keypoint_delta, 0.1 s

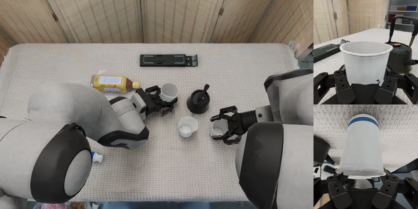R 217 767 230, -83 56 -1, -1 -4 -100, 62. L 58 812 393, 81 23 54, 56 -2 -83, 58. Camera 856, 0 92 39, 100 0 0

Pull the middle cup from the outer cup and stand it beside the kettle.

R502507507495490508495496499 L502504505497503504502501496
